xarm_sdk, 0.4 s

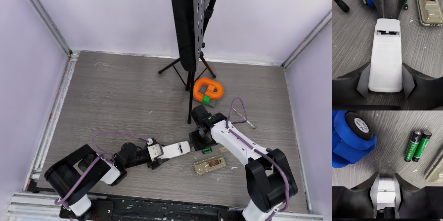R 283 -103 18, 0 0 -100, -93 -36 0, 29. L 241 18 18, 36 -89 -29, -93 -38 0, 55. Camera 61 6 892, 40 2 -92, 7 -100 1
right.set_servo_cartesian([283.1, -102.8, 17.8, 180.0, 0.3, -69.1])
right.set_gripper_position(279)
left.set_servo_cartesian([240.8, 18.0, 17.9, 179.8, -73.1, -67.7])
left.set_gripper_position(535)

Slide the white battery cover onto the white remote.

right.set_servo_cartesian([278.9, -93.6, 14.8, 179.6, -0.1, -69.5])
right.set_gripper_position(274)
left.set_servo_cartesian([241.8, 22.0, 9.3, 179.6, -71.1, -66.5])
left.set_gripper_position(154)
